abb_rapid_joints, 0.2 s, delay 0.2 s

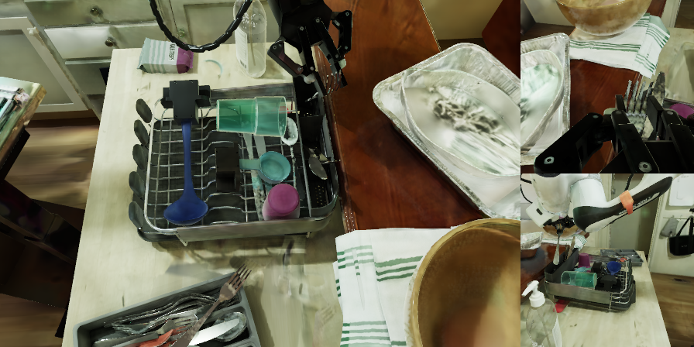R joints 31 47 -13 -64 -53 121 -75, 834 171 318, 57 -61 -55, -78 -60 -15, 26. Camera 816 -223 752, -10 45 -89, 97 22 0
MoveAbsJ [31.1,47.3,-12.8,-63.8,-52.7,121.0,-74.9], vmax, fine, tool0;
g_MoveTo 26.4;

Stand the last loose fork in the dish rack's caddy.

MoveAbsJ [32.1,52.2,-13.4,-63.5,-54.1,123.8,-69.2], vmax, fine, tool0;
g_MoveTo 0.0;
